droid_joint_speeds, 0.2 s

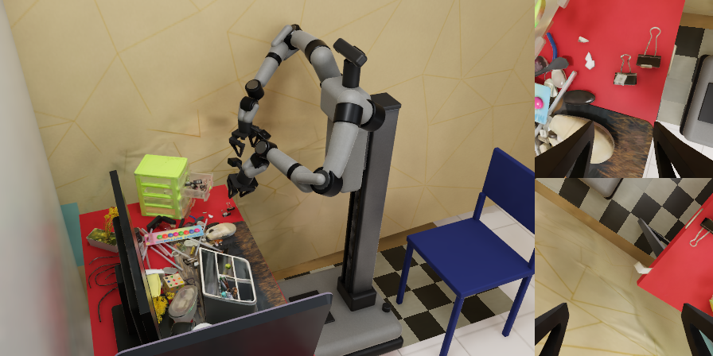R joints -64 86 -81 -131 -19 4 -63, 300 -232 190, -1 1 -100, 82 57 0, 89. L joints -34 25 -64 -116 -1 71 -25, 402 -57 110, 29 -29 -91, -95 -18 -24, 46. Camera 845 1494 1289, -29 -77 -56, -94 35 0

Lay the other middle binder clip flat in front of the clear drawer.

done
